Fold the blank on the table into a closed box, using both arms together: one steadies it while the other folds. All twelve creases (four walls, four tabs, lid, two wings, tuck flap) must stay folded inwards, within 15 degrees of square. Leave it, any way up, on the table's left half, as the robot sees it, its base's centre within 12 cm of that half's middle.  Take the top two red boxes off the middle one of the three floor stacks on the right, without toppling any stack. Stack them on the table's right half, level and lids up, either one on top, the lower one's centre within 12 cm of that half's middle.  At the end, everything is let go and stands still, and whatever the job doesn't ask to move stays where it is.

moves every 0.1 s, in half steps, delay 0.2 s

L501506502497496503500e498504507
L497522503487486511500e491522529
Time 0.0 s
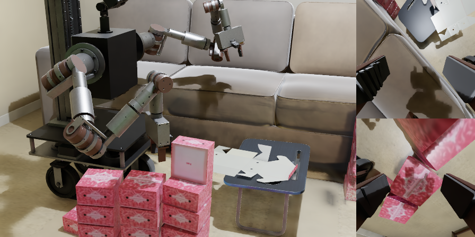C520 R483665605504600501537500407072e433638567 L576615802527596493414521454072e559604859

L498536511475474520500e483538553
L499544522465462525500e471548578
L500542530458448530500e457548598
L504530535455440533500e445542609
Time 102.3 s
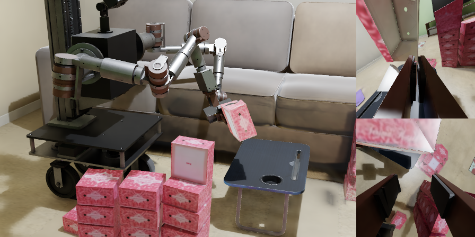C520 R539637675537591483518475405049e485603624 L558671714521514403408536485003e558604834

R494484502
R494486502
R497490503
R497490503500500500523
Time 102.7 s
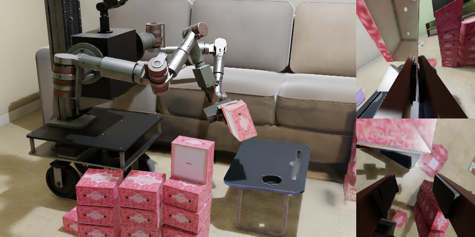C520 R538634675537591484518476405049e485601624 L558671714521514403408536485003e558604834

R494490502500500500523
R496490501500500500505
R496492501
R497492503
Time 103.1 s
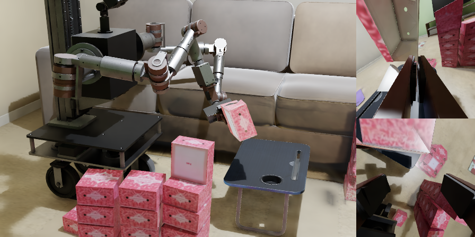C520 R537632676537591484518476405072e485600625 L558671714521514403408536485003e558604835

R499492503
R498494501e500482494
R496494501e499482492
R498492501
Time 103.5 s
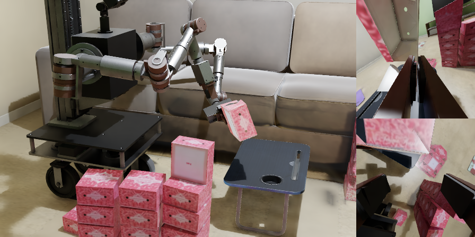C520 R536630677537591485518477404072e485598625 L558671714521514403408536485003e558604835

R498496501
R498496501
R498496501
R498496501
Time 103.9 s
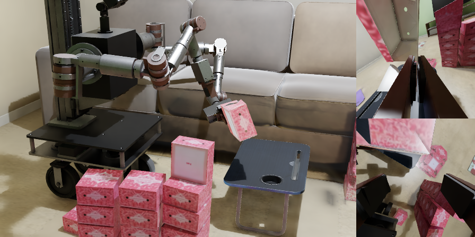C520 R536629677538591484518476405072e485596625 L558671714521514403408536485003e558604835

R498496501
R498496501e498484494
R498496501e498482494
R498494501
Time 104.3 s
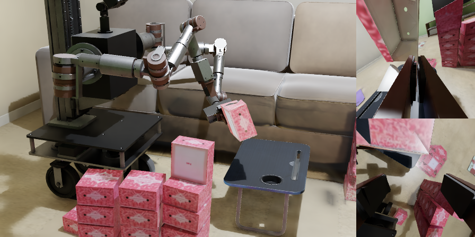C520 R536628678537591485518477405072e485595624 L558671714521514403408536485003e558604835

R498496501
R498496501
hold
hold
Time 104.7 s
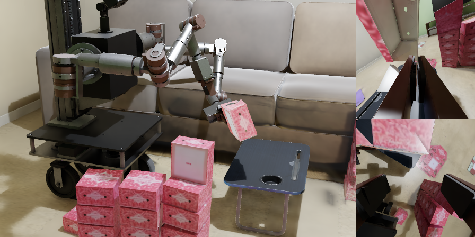C520 R535627677538591484518476405072e485593624 L558671714521514403408536485003e558604835

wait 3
R506500492497500497500e499498496
R522502471492504490500e496494484
R543504442485508482500e494490470
R559500411475510473500e488484455
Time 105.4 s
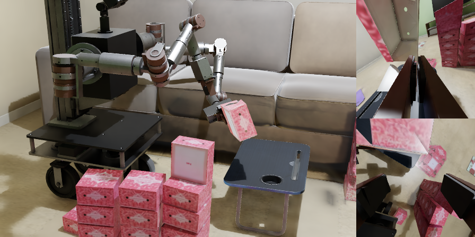C520 R537627675540590482516474405072e485592622 L558671714521514403408536485003e558604835

R569494384469510467500e482480443
R573484361463510462500e476476432
R573472342457508458500e469472424
R568458333453504457500e462468418
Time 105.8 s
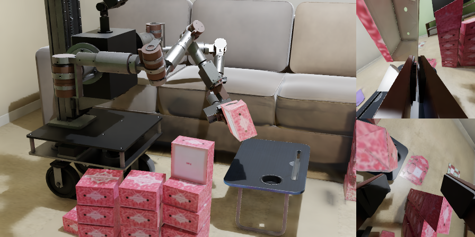C520 R552626651558571460500451413072e481588611 L558671714521514403408536485003e558604835

R554452325447500459500e454466414
R537448330443494465500e446466413
R521448339443490472500e437466414
R503454354443488478500e433468420
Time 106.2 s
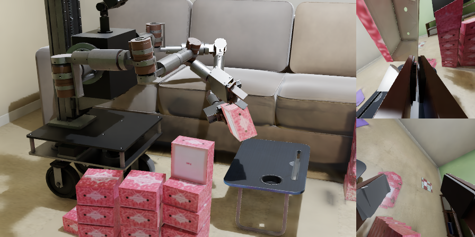C520 R566615615576529441481424438072e471582593 L558671714521514403408536485003e558604835

R488470371444484486500e428470424
R477484389449482495500e426472429
R467502401454482502500e424476436
R458518417460482506500e427480443
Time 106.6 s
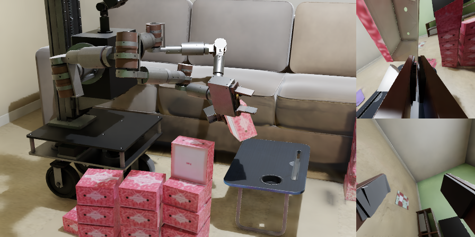C520 R565608588585495447477407471072e457575577 L558671714521514403408536485003e558604835

R455528433465484510500e435484455
R456536448472486512500e442488463
R460534459479490512500e452492473
R468530471484492510500e465494481
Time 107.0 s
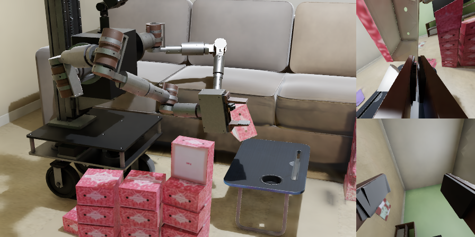C520 R556613574592489462485401494072e444572567 L558671714521514403408536485003e558604835

R479518484493496505500e479496488
R492506494e492498496
hold
hold
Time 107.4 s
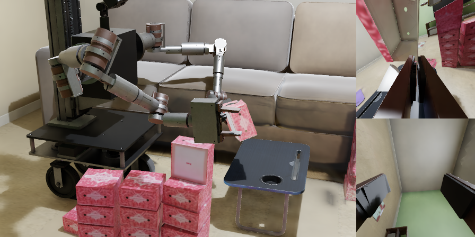C520 R552618570594490466490401500072e438571563 L558671714521514403408536485003e558604835

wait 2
R499502498494500502500e498498501
R495506493483498506500e497496499
R487512488467496508500e497494499
R481520483451496511500e500494500
R476528485438492516500e500492500
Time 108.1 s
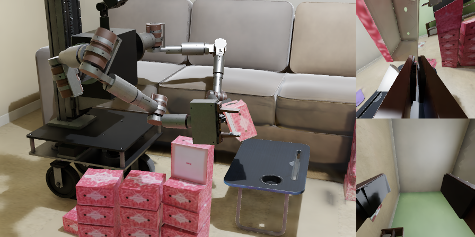C520 R550619569595489469493401514072e438570563 L558671714521514403408536485003e558604835

R468532488428488517500e498490501
R460542489418486519500e501490502
R453550493409482520500e501488502
R444558499404476522500e501486504
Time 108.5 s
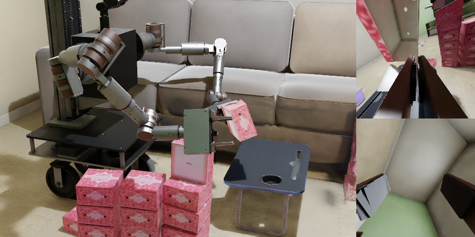C520 R544625566598488484501423564072e437567563 L558671714521514403408536485003e558604835

R432566505404470522500e502482506
R420572507404464522500e502482506
R405580508404460524500e505480507
R391582503410456522500e505480509
